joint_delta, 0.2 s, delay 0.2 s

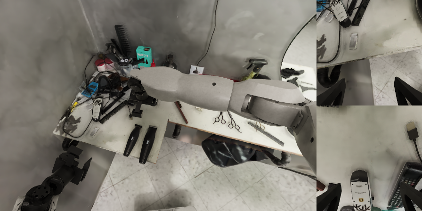R joints -66 -16 87 77 35 8 79, 615 81 98, 18 -6 -98, 30 95 -1, 76. L joints -40 24 16 -128 -5 32 29, 376 341 96, 74 -19 -64, -45 -85 -27, 64. Torso joints -39. Base. Head -5 56. Camera 166 55 726, 56 -5 -83, -9 -100 0

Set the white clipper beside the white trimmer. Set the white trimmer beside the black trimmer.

R470505487369480632459501 L554620461513463521569501 B500500500
